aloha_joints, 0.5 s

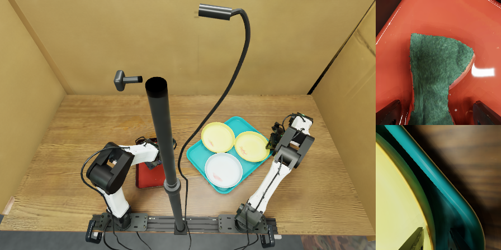R joints -35 140 111 -74 -20 -31, 373 -442 20, 3 39 -92, -8 -92 -39, 17. L joints -31 100 48 -28 -27 -71, 298 159 30, 36 31 -88, 66 -75 1, 58. Camera -163 -40 994, 57 2 -82, 2 -100 -2
[-0.535, 1.748, 0.834, -0.490, -0.476, -1.236, 0.62, -0.610, 2.450, 1.932, -1.297, -0.351, -0.546, 0.18]

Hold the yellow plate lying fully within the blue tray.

[-0.532, 1.764, 0.820, -0.474, -0.472, -1.216, 0.61, -0.610, 2.450, 1.935, -1.305, -0.358, -0.547, 0.12]
